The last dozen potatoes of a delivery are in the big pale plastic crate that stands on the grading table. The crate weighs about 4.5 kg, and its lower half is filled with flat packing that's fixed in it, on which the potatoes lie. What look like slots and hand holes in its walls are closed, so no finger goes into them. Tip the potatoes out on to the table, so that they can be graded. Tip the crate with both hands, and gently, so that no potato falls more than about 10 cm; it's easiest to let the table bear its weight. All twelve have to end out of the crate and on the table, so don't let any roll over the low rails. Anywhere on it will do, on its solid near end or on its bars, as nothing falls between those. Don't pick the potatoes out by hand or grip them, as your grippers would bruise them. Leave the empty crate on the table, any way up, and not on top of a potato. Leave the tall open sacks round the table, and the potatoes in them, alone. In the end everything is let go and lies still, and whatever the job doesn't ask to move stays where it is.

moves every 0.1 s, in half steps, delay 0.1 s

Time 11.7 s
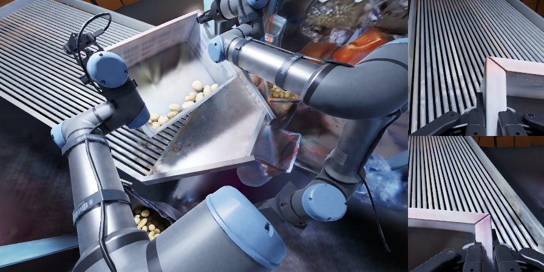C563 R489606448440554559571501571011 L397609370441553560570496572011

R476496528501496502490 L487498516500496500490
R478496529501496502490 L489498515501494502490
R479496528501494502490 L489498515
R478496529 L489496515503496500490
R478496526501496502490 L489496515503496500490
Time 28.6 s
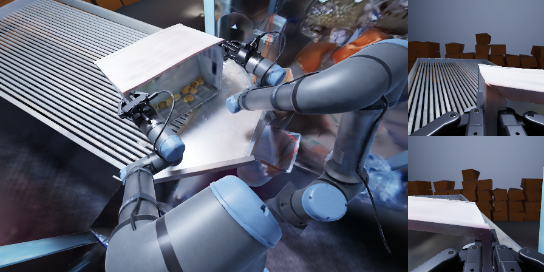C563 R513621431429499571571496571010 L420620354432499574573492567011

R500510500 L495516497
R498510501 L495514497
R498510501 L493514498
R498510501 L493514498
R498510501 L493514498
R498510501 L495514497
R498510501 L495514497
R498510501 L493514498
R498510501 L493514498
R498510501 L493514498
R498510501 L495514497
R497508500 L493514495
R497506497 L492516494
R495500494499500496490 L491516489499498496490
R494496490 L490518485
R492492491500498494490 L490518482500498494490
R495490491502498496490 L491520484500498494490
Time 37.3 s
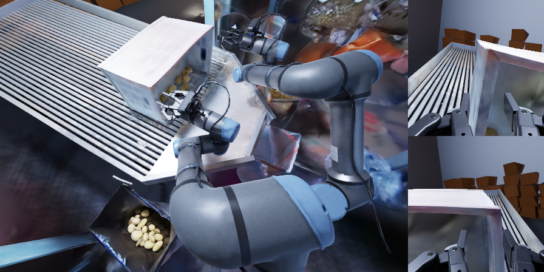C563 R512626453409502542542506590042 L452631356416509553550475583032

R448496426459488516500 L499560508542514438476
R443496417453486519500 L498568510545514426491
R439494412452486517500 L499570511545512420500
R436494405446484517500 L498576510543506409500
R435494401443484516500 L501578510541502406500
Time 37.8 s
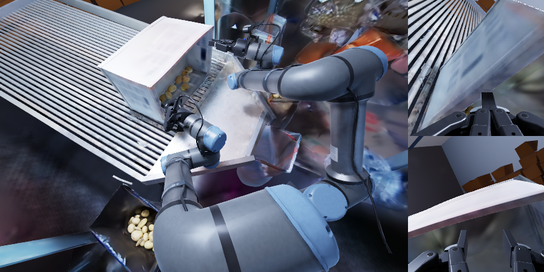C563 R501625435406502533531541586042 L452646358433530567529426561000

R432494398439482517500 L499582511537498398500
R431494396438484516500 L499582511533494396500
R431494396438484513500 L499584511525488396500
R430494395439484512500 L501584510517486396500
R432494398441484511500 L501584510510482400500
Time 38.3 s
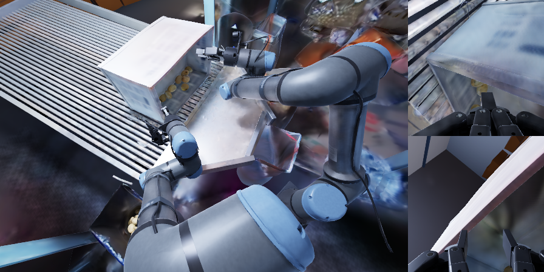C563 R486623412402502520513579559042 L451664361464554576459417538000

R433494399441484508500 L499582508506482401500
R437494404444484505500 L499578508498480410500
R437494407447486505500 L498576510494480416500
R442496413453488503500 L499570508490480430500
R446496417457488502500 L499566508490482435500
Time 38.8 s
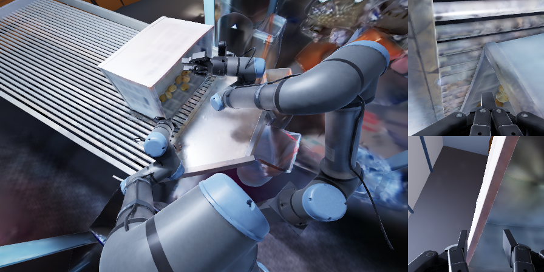C563 R471621390400501507503598521042 L451682363497567574409467526000

R452496428463490500500 L501558507490486451500
R455498434469490500500 L498554507491490461500
R464498444479494500500 L500546506493494480500
R469500453486496499500 L498538504497496490500
R480500467493498498500 L500526503
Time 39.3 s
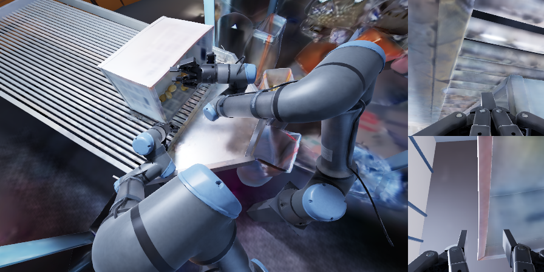C563 R462620375400501500501600497042 L450694364512570570402499518000

R485502476 L500518503
R493504488 L501510502
R495504494 L501506502
R499504498
R499504498 L503504500
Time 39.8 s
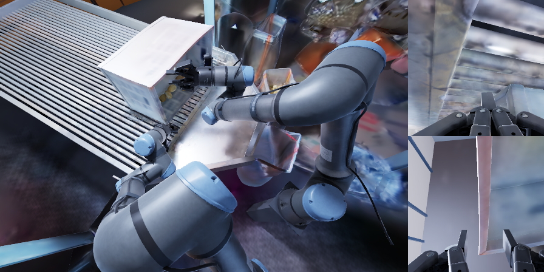C563 R459619372400502500502600495042 L450697364512570570402500518000

L503504500
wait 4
R493500498 L498500504502502499500
R485500497 L498498507
R468500496 L493500511
R458502496 L489500512
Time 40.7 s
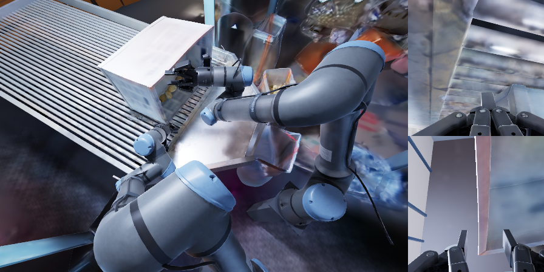C563 R457619371400502499502600495042 L450697365513570570402500519000

R446502498 L486504514
R443502501 L483506511
R444502502 L482508510
R449504501 L484508509
R462504501500500503460 L485508510
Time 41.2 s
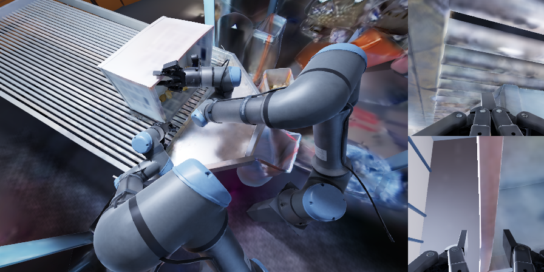C563 R446619371400502499502600495042 L447698368513570570402500519000

R470504502500500503460 L485508507
R486502502500500500460 L488504505
R493500501500500500477 L491502502
R498504501499500498492 L494500502
R501502502500500500492 L496502501
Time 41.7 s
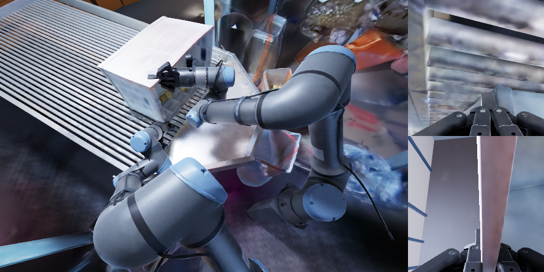C563 R441620371400501499501600495008 L445699369513570570402500519000

R500502503500500500492
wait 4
R500504500 L499500498
R500504497 L497500497
R502504496 L496500498
R503504495 L493500498
R505504493499500498492 L493500501
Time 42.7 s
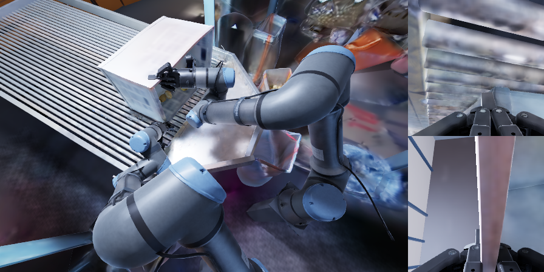C563 R441620370400501499501600495008 L445699369514570570402500519000

R508504494 L493498501
R509504492 L493498501
R509504492500500497492 L493498501
R508504491 L494498500
R506502492 L494498500
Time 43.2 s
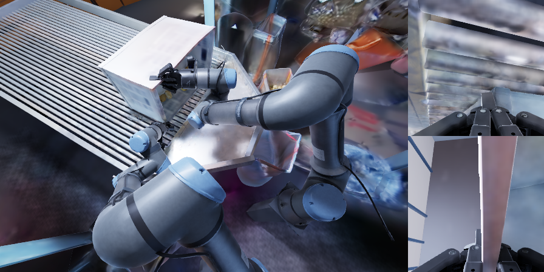C563 R443620369400501500501600495008 L445700369514570570402501519000

R508502491500498503492 L494496500
R511502488 L494496500
R515502487502498506492 L494496500
R517504486504498505492 L494496500
R518504485505498506492 L496496498
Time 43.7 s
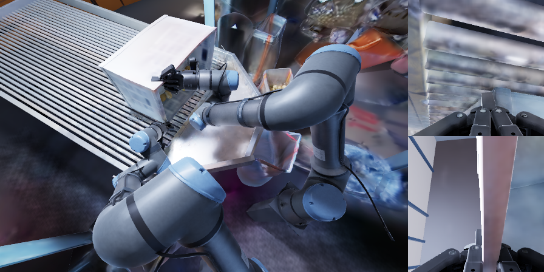C563 R445620368400499500499600496008 L445700369514570570402501519000

R520504483505498506492 L496496498
R521504482504500507492 L496496498
R521506482504500507492 L496496498
R524506482504500507492 L497496497
R524506482506498508492 L497494497
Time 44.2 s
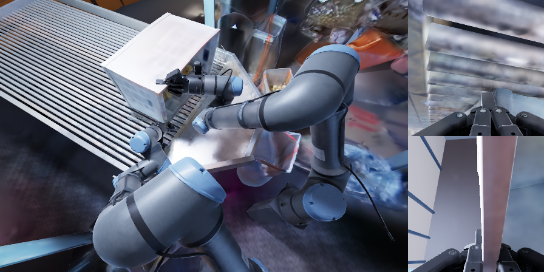C563 R450621365400494500494600500008 L445700369514570570402501519000

R526508481506498508492 L499494498
R526508481505498509492 L499494498
R527510480505498509492 L499494498
R529510478505498509492 L499494498
R530512477506500508492 L502492499
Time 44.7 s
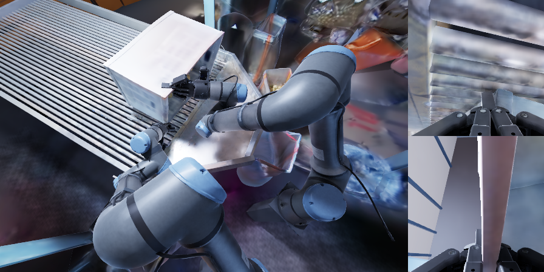C563 R455622361401487499487599504008 L446700368514570570402501519000

R530512477505500509492 L502492499
R530514477505500509492 L502492499
R530514477505498509492 L502492499
R535518476505498506492 L504492499
R536518475505498506492 L504492499
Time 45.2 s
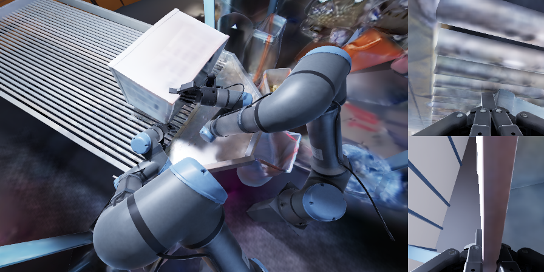C563 R462624357402480499480598509008 L446700368514570570402501519000

R538522473505498506492 L504492499
R538522473505498506492 L504492499
R539526472505498506492 L506492498
R539526472504500505492 L506492498
R541530471505500506491 L506492498
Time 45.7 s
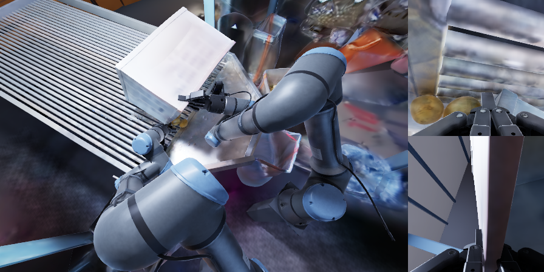C563 R470627352403475497475596512009 L447700367514570570402501519000

R541530471504500507490 L507494499
R536530475505498509490 L507492499
R530526480504498507490 L507492499
R520520486504498505490 L504492499
R514514491 L504492499
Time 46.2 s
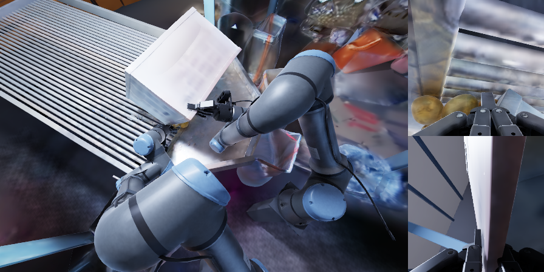C563 R479633347405469496468593516011 L449700366514570570402501519000

R506510495 L503492500
R503506497 L501492502
R500504497 L501494502
R499504498 L501494502
R500504500 L501494502
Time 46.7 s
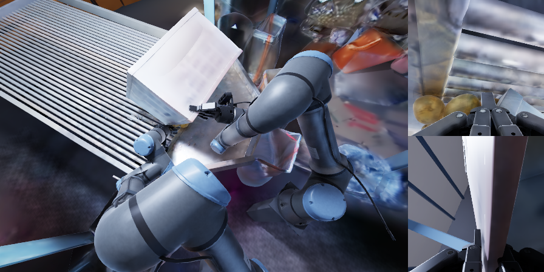C563 R481634345405468495467593517011 L449700366514570570402500519000

L500494503
L500494503
R499504498 L501494502
R499504498 L501494502
R499504498 L501494502
L500494503
L500494503
L500494503
R497502500 L500494503
R496500501 L500494503
R490496506496500495490 L498494504
R484490509496500493490 L497494503
R478486514495500491490 L495496504
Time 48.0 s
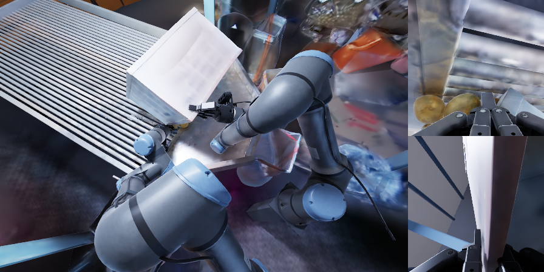C563 R480633346405469496468593517011 L449700366514570570402500519000

R474484516495500491490 L495496504
R469480519494500492490 L495496504
R467480520494500492490 L495498504
R467480520495500494490 L494500502
R469482519495500494490 L494500502
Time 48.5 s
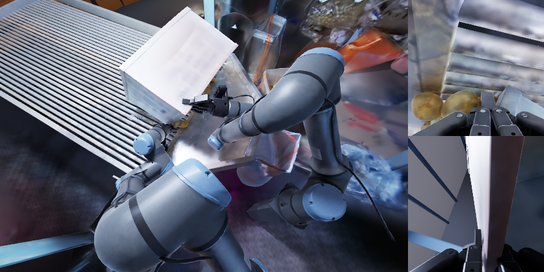C563 R473629350403474497474596513010 L449699367513570570402500519000

R469484519496500493490 L494502502
R469484519496500493490 L494502502
R469486519496500493491 L494504502
R470488517495500494491 L496504501
R472488516495500494492 L496504501
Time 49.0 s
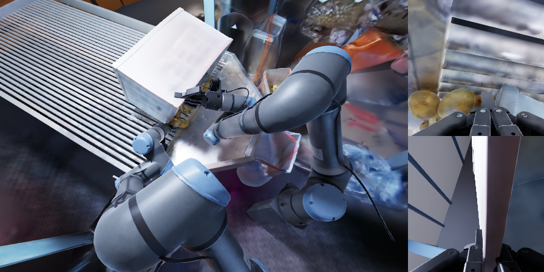C563 R467626354402479498478597510008 L448699367513570571402500519000

R472490516495498494492 L497504500
R472490516494498492492 L494504500
R472492516495500491492 L497506500
R476494515494500490492 L497506500
R476494515495500491492 L497506500
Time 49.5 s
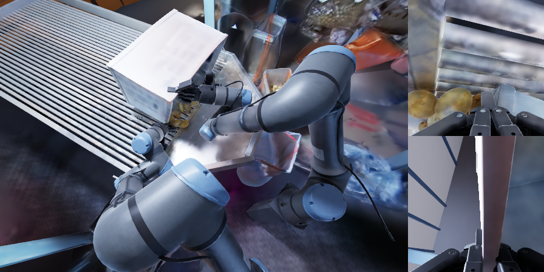C563 R460623359401484499484599506008 L447699368513570571402500519000

R475494513495498491492 L497504500
R475496513495500491492 L496504501
R500500500500500500492 L500500500
R500500500 L500500500
R510504494 L509498495
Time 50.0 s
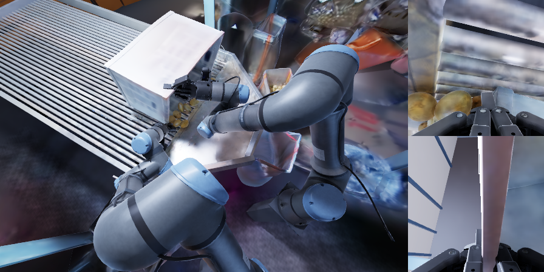C563 R457622361401487499487599504008 L447700368514570570402501519000

R517504489 L509498495
R515504490 L506498495
R514504488
R517506489
R515504490
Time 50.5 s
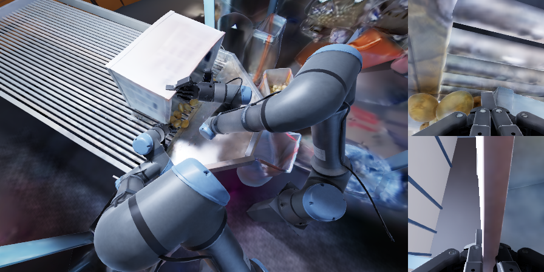C563 R459622359401487500487599504008 L448700367514570570402500519000

R514504488
R509502492
R508502494
hold
hold
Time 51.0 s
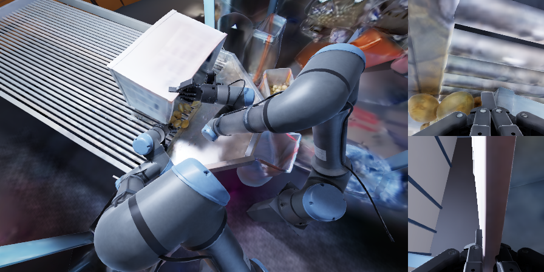C563 R462623358401488500488599504008 L448700367514570570402500519000

hold
R500500497501500502492
R499500498503498503492
R496498501 L498496501
R491498502503498503492 L498496501
R490498503500498500492 L497496503
R487498506499498498492 L497496503
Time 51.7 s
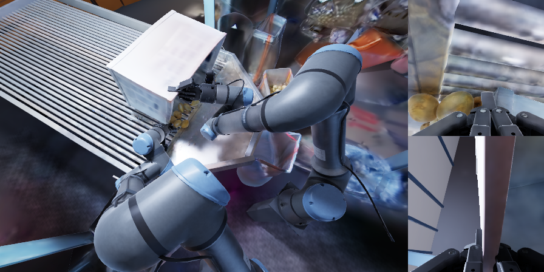C563 R461622359401486499486599505008 L448700367514570570402500519000

R485498507498498494492 L497496503
R484498509496500493492 L497496503
R484498509496500493492 L497496503
R482498510495500494492 L497496503
R484498509495500494492 L496498501
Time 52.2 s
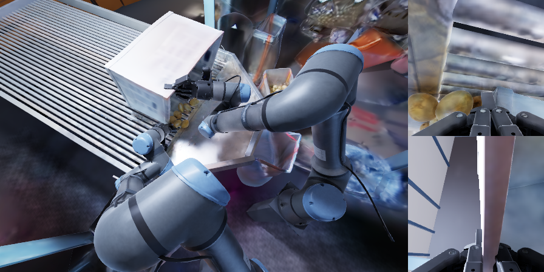C563 R457621361401489499489599503008 L448700367514570570402500519000

R484498509495500494492 L496498501
R486498509496500493492 L496498501
R485498510496498493492 L496498501
R486500509498498494492 L496498501
R486500509496500495492 L494498502
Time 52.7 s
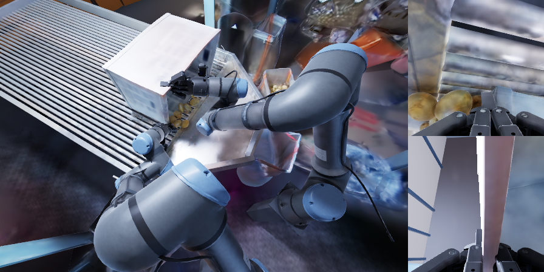C563 R453621363400494499494600500008 L448699367514570570402500519000

R488500507496500495492 L494498502
R486500509495500494492 L494498502
R486500509498500494492 L494498502
R488500507498500494492 L494498502
R486500509498500494492 L494498502
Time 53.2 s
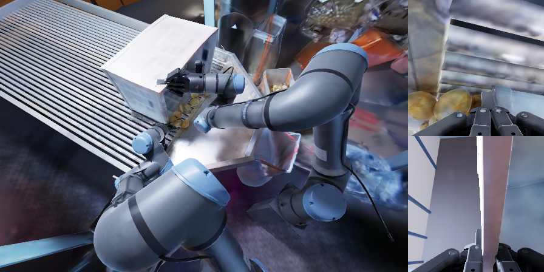C563 R450620365400498499498600497008 L448699367514570570402500519000

R488500507496500495492 L494498502
R488500507496500495492 L494498502
R488500507496500495492 L494500502
R488500507 L493500501
R491500508 L493500501
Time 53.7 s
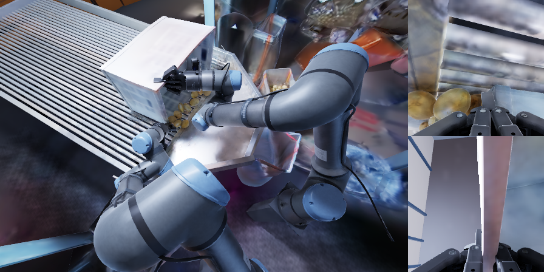C563 R447620367400502499502600495008 L448699368514570570402500519000

R491500508 L494500500
R491498508 L494500500
R491498508 L494500500
R491500508 L494500500
R492502506 L496500501
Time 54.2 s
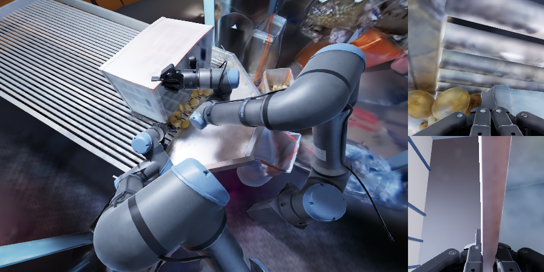C563 R445619368400502499502600495008 L447699368514570570402500519000

R492502506
R494502505
R494504505
R497504505
R498504504
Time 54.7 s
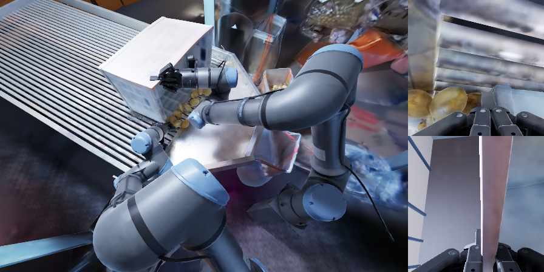C563 R444619369400502499502600495008 L447699368513570570402500519000

R498504504
R500504503
R500504503
R500504503
R500504503
R500504503
R500504503
R500504503
R500504503
R500504503
R500504503
R500504503
R500504503
R500504503 L502486496
R500504503 L505470493
R500504506 L503460495
R498504507 L500460497
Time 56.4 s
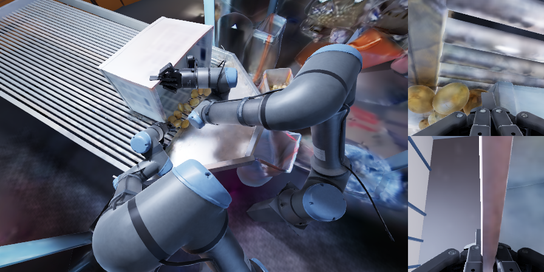C563 R443619369400502498502600495008 L447696367513570570402500519000

R498504510 L497472503
R497504515 L495480510
R497504521 L493490516
R495504525 L493496519
R495504528 L491500521
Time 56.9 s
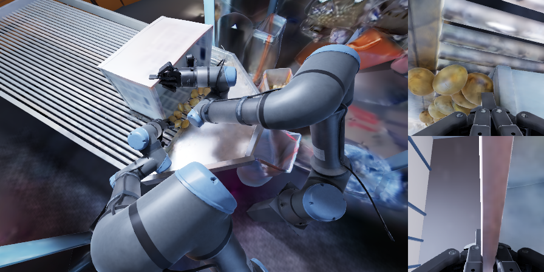C563 R442619370400502498502600495008 L446691369513570570402500519000

R493504529 L491500523
R495504531 L492500525
R495504531 L492500525
R495504531 L492500522
R493504532 L491500523
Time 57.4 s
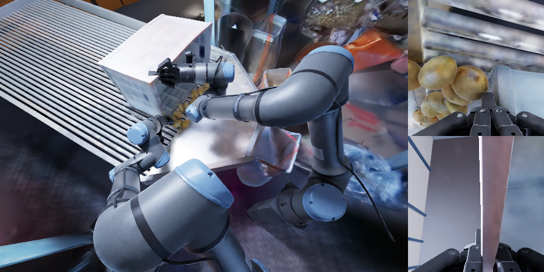C563 R441619376400502498502600495008 L445691374513570570402500519000

R492504531 L494502524
R495504531 L492502525
R493504529 L494500524
R500500500 L500500500
R500500500 L500500500
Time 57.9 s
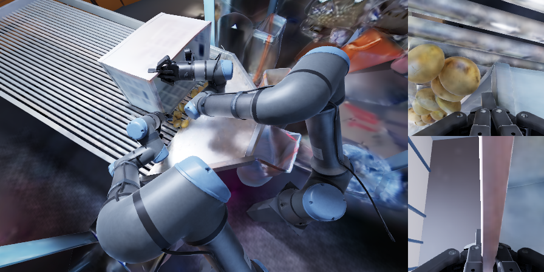C563 R439619380400502498502600495008 L443691379514570570402500519000

R511500473
R514504464 L495494507
R508498469
R501498486
R498496488
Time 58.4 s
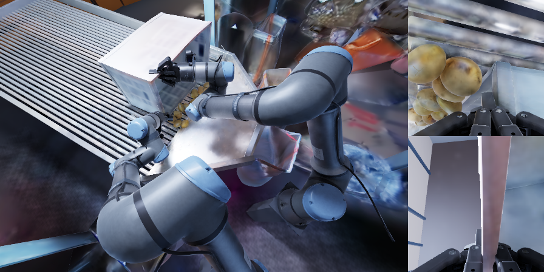C563 R441620378400502500502600494008 L444692379514570570402500519000

R498496488
R498498488
R498498491 L496498501
R496496493 L495498504
R495496497 L495498507
R496498501 L493498511
R500500500500500500492 L500500500
R500500500
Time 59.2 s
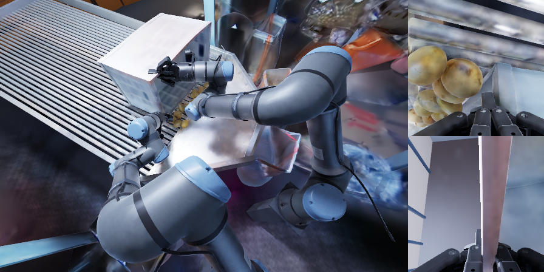C563 R440620378400502499502600494008 L444692379514570570402501519000

R499498496 L507498484
R498498488 L502494490
R500498487 L502494493
R500498487 L499496498
R499498493
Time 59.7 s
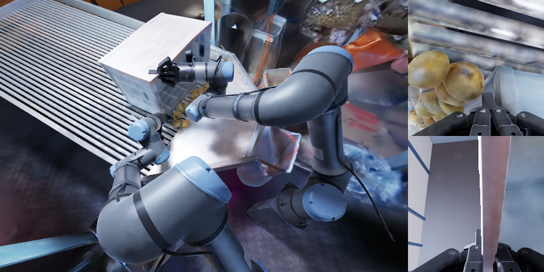C563 R441620378400503500503600494008 L444693378513570570402500519000

R499498496
R499498496
R499498496
R499498496
R499498496
R499498496
R499498496 L500500503
R497498497 L498500504
R497498503 L498500510
R495498507 L498502513
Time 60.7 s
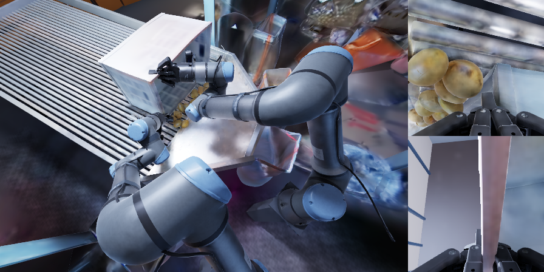C563 R441620377400503500503600494008 L444692378513570570402500519000

R495500512 L497504515
R494500518 L497504518
R494502524 L497504524
R492502528 L493504526
R492502528 L493504526
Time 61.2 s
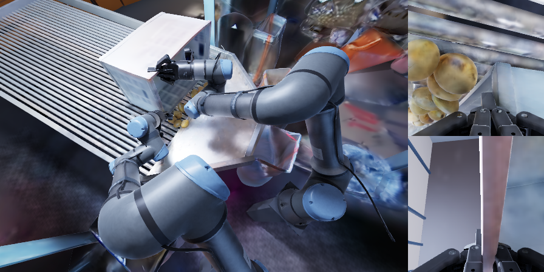C563 R439619381400502500502600494008 L443692382513570570402500519000

R492502528 L493502526
R495502528 L495504528
R493502529 L495504528
R495502528 L495504528
R493502526 L493502526
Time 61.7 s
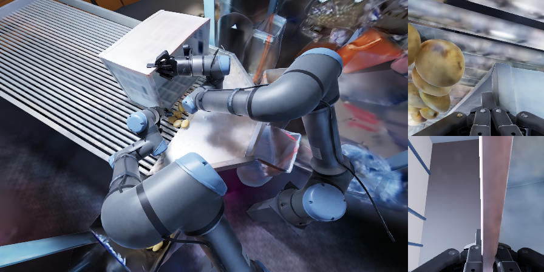C563 R438619386400502500502600494008 L441692387513570570402500519000

R493502526 L493502526
R492502528 L493502526
R492502528 L495502528
R492502528 L495504528
R495502525 L495504525
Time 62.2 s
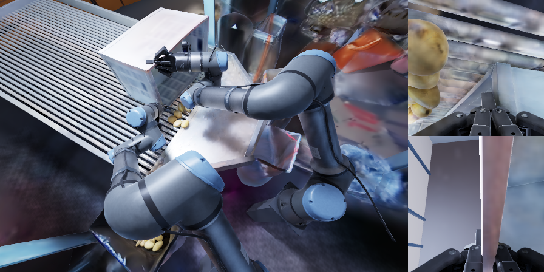C563 R436619392400502500502600494008 L439692393513570570402500519000

R495502522 L495504522
R496502517 L497502515
R498502513 L499504511
R497502503 L504504505
R497502497 L507504502
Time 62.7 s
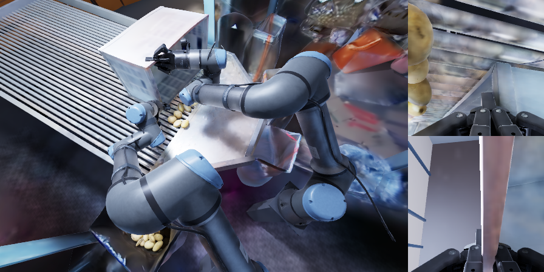C563 R435619396400502499502600494008 L438692397513570570402500519000

R497502497 L506504500
R497502497 L504504499
hold
hold
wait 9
R500502497500498500540 L503498497
